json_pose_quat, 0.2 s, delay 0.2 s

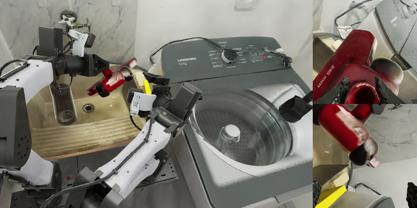R 218 -172 731, 93 30 -21, 29 -27 92, 92. L 327 -64 745, 35 -85 -39, -73 -51 46, 29. Camera -250 1 1253, 57 -29 -77, -29 -95 14
{"right": {"position": [0.218, -0.172, 0.731], "rotation": [0.274, 0.562, 0.536, 0.567], "gripper": 0.092}, "left": {"position": [0.327, -0.064, 0.745], "rotation": [0.415, 0.788, -0.271, 0.365], "gripper": 0.029}}

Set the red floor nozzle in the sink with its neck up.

{"right": {"position": [0.217, -0.173, 0.732], "rotation": [0.268, 0.575, 0.526, 0.567], "gripper": 0.093}, "left": {"position": [0.339, -0.052, 0.699], "rotation": [0.381, 0.735, -0.313, 0.466], "gripper": 0.000}}
